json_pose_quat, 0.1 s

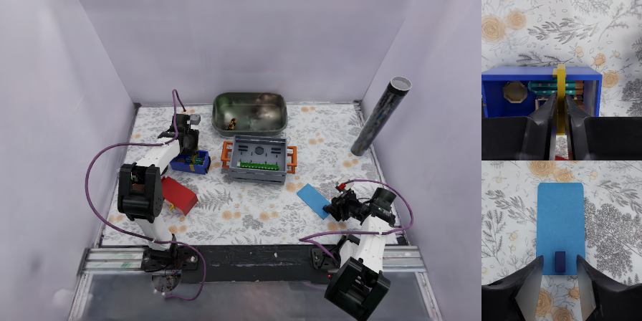R 183 -286 69, 65 53 -54, 63 -78 0, 40. L 416 242 89, 57 -13 -81, -17 -98 4, 8. Camera -196 38 975, 54 1 -84, 0 -100 -1
{"right": {"position": [0.183, -0.286, 0.069], "rotation": [0.162, -0.827, -0.292, -0.453], "gripper": 0.040}, "left": {"position": [0.416, 0.242, 0.089], "rotation": [0.047, 0.949, -0.074, 0.303], "gripper": 0.008}}

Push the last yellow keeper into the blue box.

{"right": {"gripper": 0.041}, "left": {"position": [0.414, 0.242, 0.087], "rotation": [0.044, 0.950, -0.074, 0.300], "gripper": 0.000}}
